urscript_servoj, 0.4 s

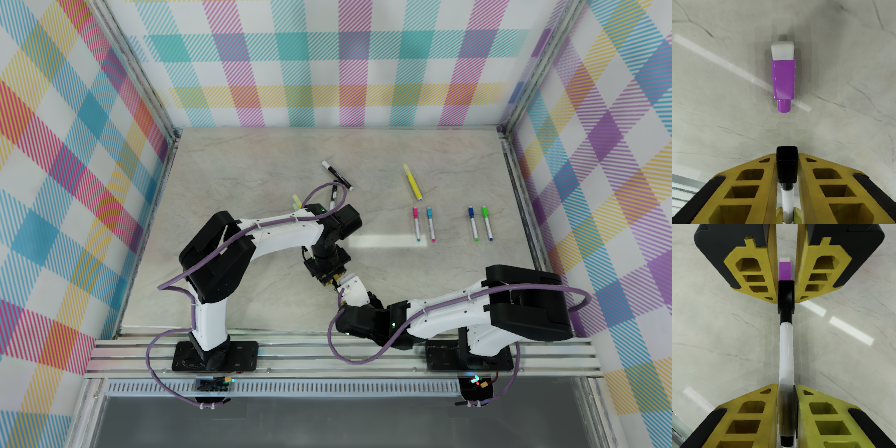R joints 84 84 29 -2 32 40, 124 -20 42, 58 38 -72, 56 -83 1, 8. L joints -50 109 73 -54 11 -84, 190 24 42, -16 -11 -98, 55 -84 0, 11. Camera -169 1 952, 50 1 -87, 0 -100 -1
servoj([1.4587, 1.4676, 0.5023, -0.0385, 0.5604, 0.6995]) # right
rq_move(232) # right
servoj([-0.8796, 1.9093, 1.2740, -0.9446, 0.1845, -1.4579]) # left
rq_move(224) # left

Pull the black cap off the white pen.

servoj([1.4729, 1.4541, 0.5164, -0.1291, 0.5308, 0.7399]) # right
rq_move(255) # right
servoj([-0.8329, 1.9102, 1.2882, -0.9578, 0.0833, -1.4183]) # left
rq_move(255) # left
